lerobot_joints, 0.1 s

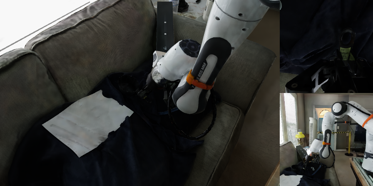R joints -15 49 3 -122 -31 199 12, 626 -46 134, 46 8 -88, -10 99 4, 18. Camera 213 398 818, 46 -48 -74, -72 -69 0
{"j1.pos": -15.4, "j2.pos": 48.9, "j3.pos": 2.9, "j4.pos": -121.8, "j5.pos": -30.8, "j6.pos": 198.9, "j7.pos": 12.3, "grip.pos": 20}

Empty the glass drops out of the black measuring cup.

{"j1.pos": -13.9, "j2.pos": 55.3, "j3.pos": 1.7, "j4.pos": -116.5, "j5.pos": -29.1, "j6.pos": 202.2, "j7.pos": 12.4, "grip.pos": 0}
